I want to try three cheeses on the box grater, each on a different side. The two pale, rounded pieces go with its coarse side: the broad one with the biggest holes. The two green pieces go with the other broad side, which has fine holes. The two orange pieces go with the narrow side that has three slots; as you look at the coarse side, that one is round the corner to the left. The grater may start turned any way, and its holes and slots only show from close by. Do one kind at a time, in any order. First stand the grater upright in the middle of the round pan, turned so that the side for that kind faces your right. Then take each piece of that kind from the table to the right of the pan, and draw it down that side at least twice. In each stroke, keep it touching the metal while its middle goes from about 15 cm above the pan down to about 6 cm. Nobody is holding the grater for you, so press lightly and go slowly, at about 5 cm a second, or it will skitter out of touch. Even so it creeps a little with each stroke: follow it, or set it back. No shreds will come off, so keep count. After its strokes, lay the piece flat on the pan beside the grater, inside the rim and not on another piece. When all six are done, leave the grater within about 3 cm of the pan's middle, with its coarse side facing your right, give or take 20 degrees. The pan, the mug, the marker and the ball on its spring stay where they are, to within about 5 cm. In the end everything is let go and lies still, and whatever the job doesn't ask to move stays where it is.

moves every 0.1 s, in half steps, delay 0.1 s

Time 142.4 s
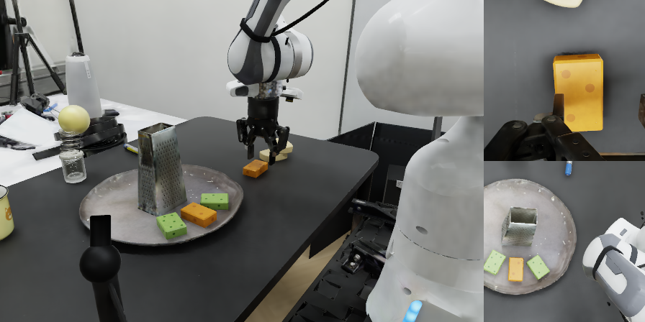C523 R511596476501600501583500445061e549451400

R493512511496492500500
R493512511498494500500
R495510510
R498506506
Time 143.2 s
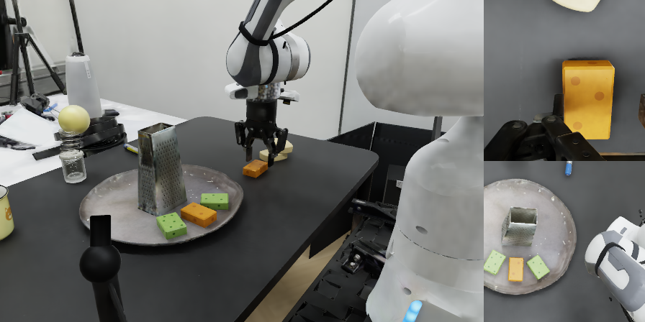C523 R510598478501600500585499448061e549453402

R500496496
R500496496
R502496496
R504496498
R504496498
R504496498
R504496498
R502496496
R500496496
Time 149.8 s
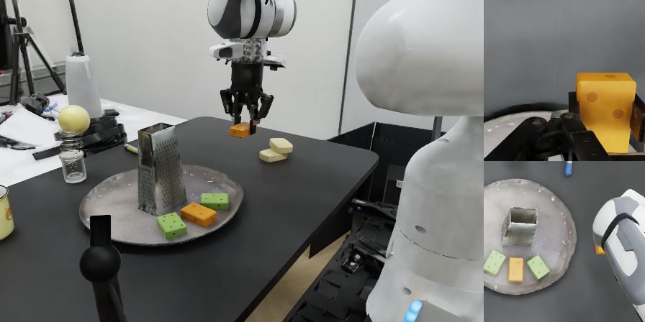C523 R495573474497600495586500449041e547444391

R361442412481504511490
R378454418483504509490
R398464422485504507490
R422474427488506505490
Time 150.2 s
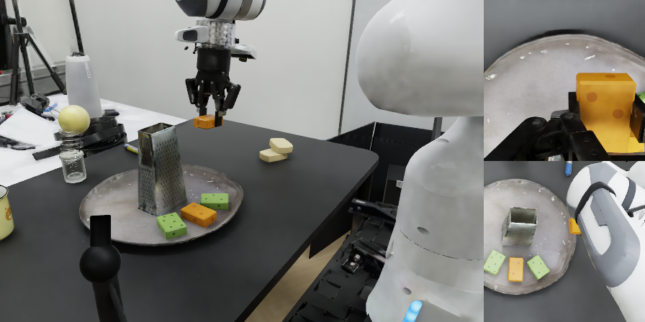C523 R476566463493599489586500450041e544442388

R438482429490506503490
R453488436492506503490
R465490439494506502490
R482492452494504502490
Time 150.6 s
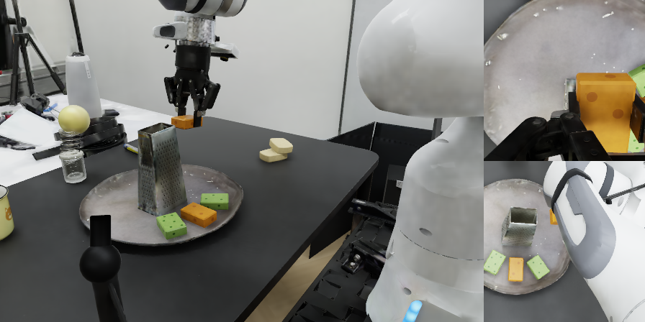C523 R467565455492599486586500449041e542442386

R493494465496504502490
R500494474496506502490
R502494478496506502490
R502494480496506502490
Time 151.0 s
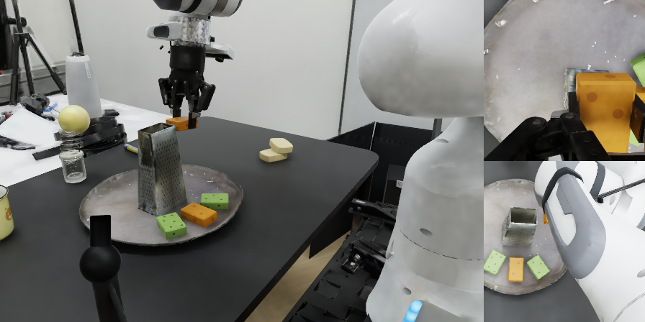C523 R466565453492599486586500449041e541441385

R502494480498506502490
R501494484
R501494488
R500496494
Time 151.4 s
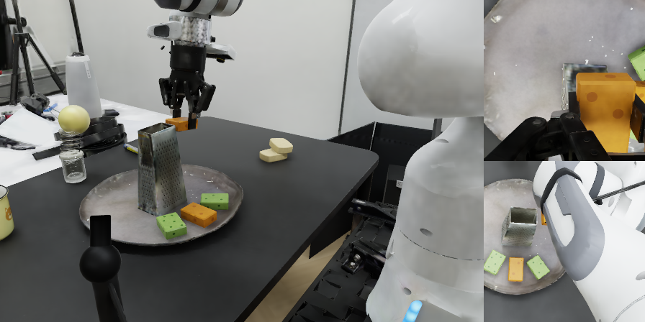C523 R466564451492598485585499448041e541441384

hold
hold
R498502504
R498502504
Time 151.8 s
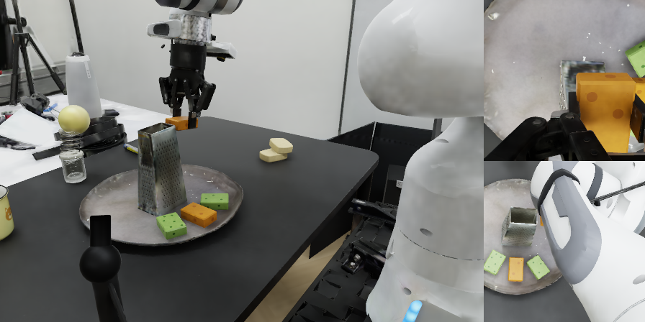C523 R467564450492599485585499447041e542440383

R498502504
R498502504
R498502502
R498504502
R498504502
R498504502
R498504502
R498504502
R498504502
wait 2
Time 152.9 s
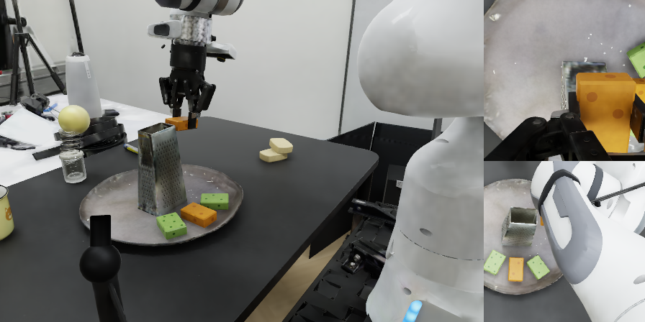C523 R466564451491599485585500447041e542440383

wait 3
R496504496
R495508492
R493514485500502500490
R493520481
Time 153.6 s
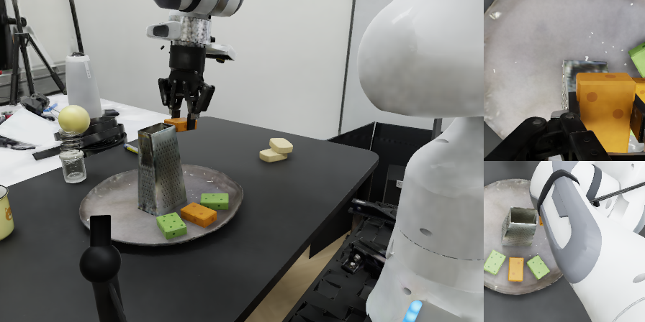C523 R465565450491598485585500447041e542440384

R497516484
R501512486
R503506490
R503504492
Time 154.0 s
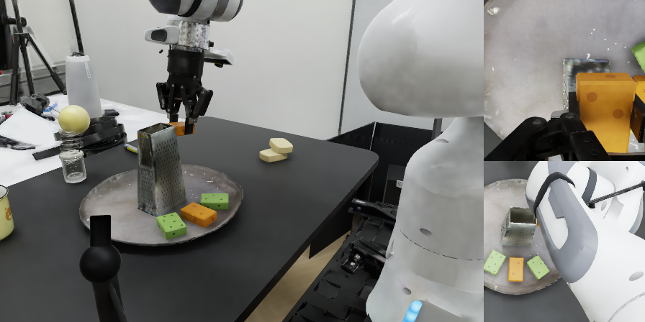C523 R465566449490598485585500447041e541441384

R503502492
R503502492
R502512494
R500520496
R500528498
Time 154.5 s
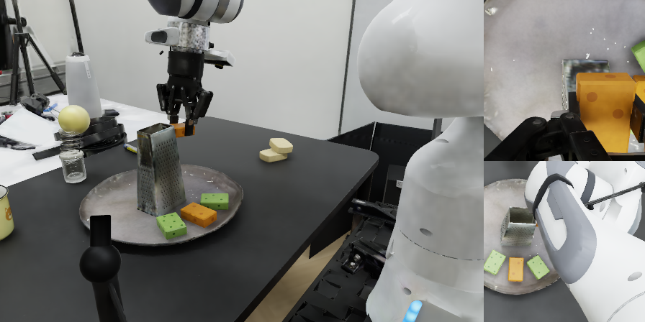C523 R465568448490598485584500446041e541441385

R500534502
R500538506
R501538508
R501540510
